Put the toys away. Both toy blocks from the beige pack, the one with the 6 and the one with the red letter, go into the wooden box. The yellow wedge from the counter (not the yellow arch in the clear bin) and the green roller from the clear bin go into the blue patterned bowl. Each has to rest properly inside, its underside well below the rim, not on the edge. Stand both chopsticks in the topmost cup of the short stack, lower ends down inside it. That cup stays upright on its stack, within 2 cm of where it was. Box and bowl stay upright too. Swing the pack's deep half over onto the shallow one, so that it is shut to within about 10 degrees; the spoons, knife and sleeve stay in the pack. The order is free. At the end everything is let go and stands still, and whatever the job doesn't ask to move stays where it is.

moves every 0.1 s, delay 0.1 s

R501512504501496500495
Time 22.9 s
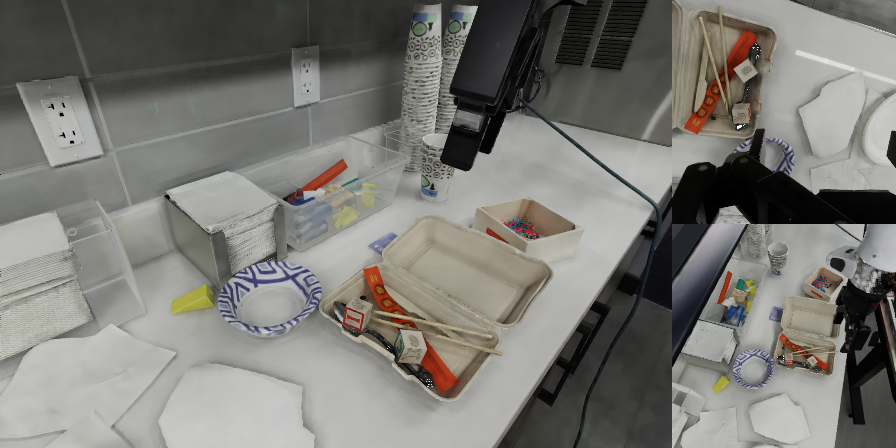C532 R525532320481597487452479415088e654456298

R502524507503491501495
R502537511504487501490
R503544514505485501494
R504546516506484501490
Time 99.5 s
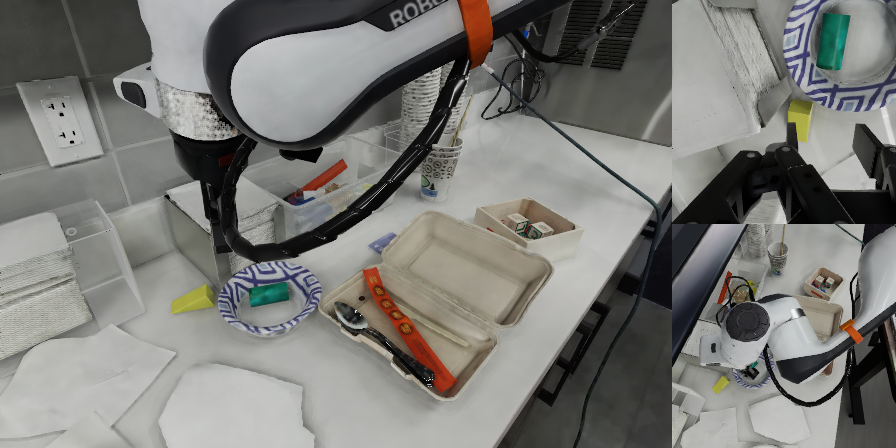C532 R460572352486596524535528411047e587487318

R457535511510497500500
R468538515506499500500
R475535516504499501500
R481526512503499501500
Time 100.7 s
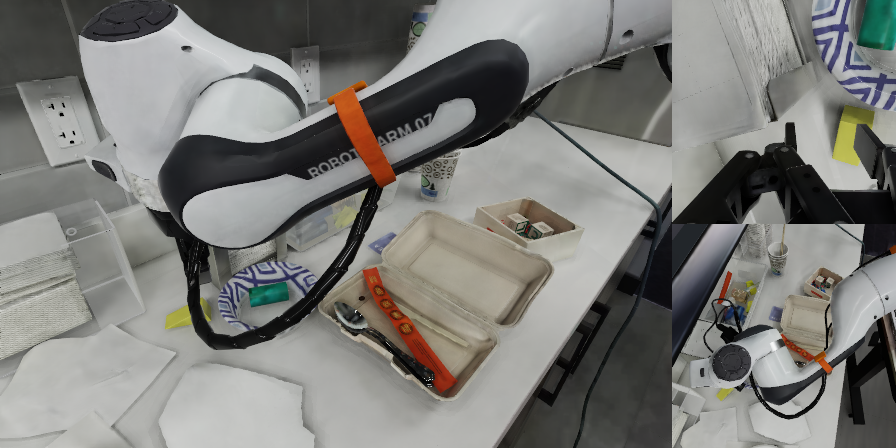C532 R450589357488594533537535414047e575506318

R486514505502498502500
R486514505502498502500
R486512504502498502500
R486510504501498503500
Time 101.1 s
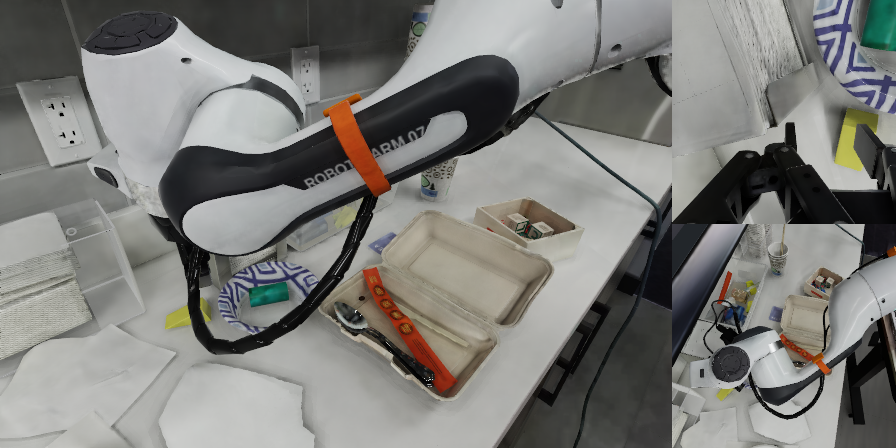C532 R450591358488594533537535414047e575507318

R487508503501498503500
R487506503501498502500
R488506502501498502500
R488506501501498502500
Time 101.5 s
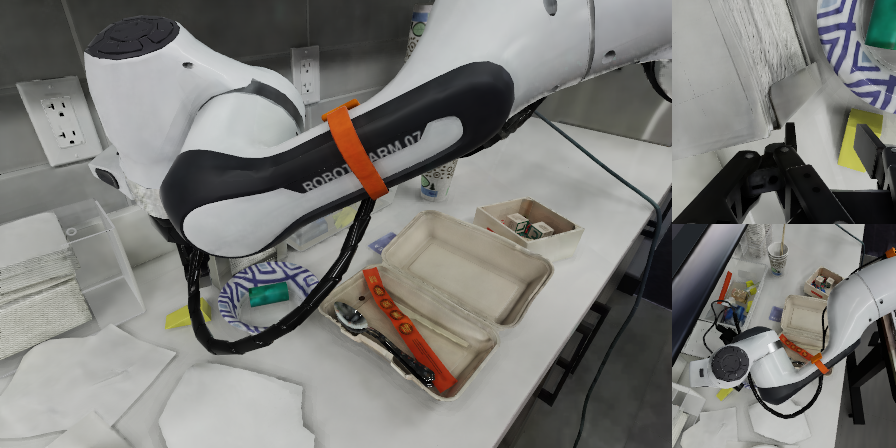C532 R449592359487593533537535414047e574509318

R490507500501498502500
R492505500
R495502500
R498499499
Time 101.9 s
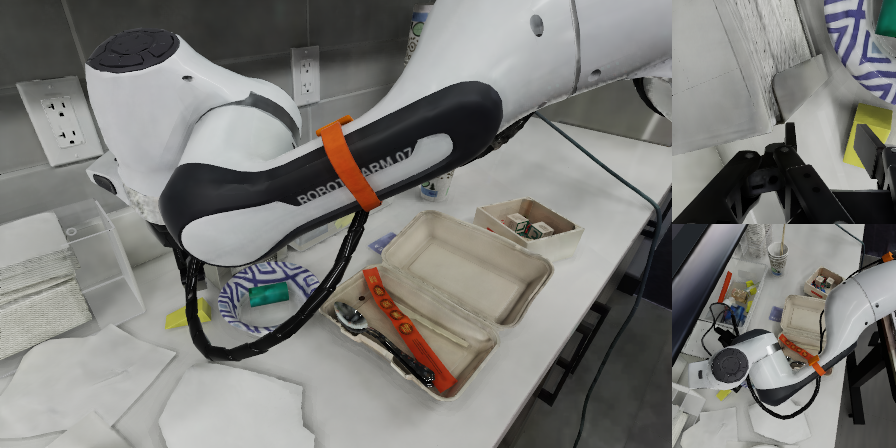C532 R447594359485593534537537415047e573511318

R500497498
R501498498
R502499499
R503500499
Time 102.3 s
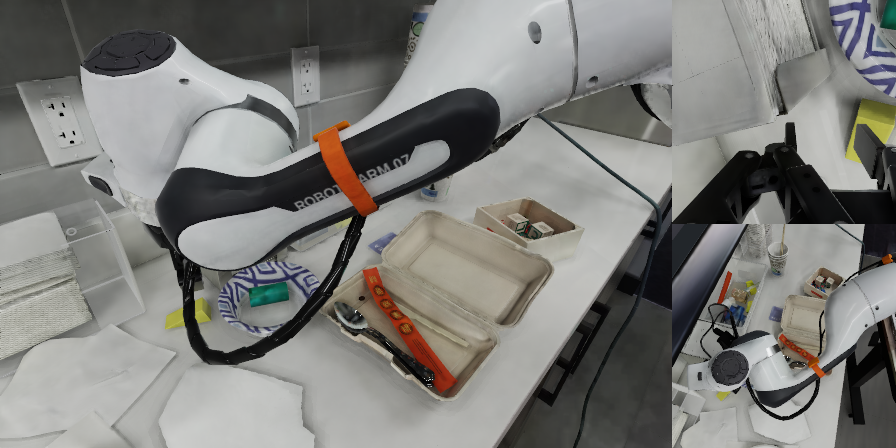C532 R446593359485593534538538415047e573512318

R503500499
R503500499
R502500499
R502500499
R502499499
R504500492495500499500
